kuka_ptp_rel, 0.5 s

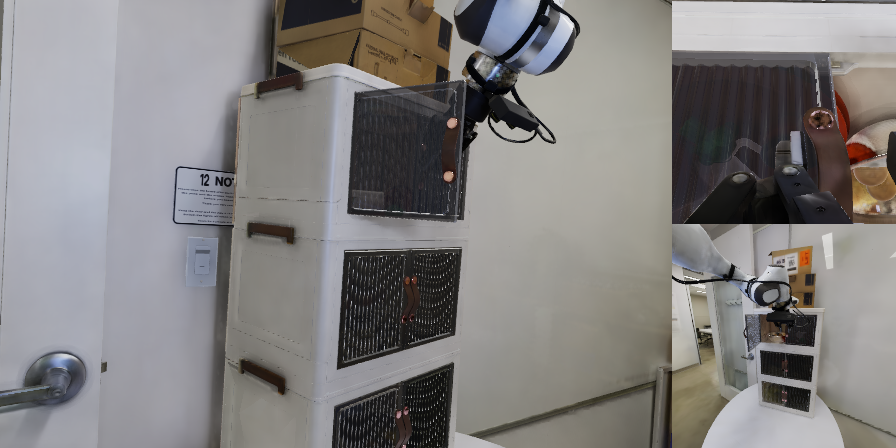R joints 19 22 -34 -90 37 137 -42, 779 -91 684, 56 11 -82, -19 98 0, 46. Camera 147 559 582, 82 -57 -3, -57 -82 6

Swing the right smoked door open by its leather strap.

PTP_REL {A1 -0.15, A2 1.04, A3 0.12, A4 1.40, A5 -0.03, A6 -0.24, A7 0.27}
GRIP(6.1)
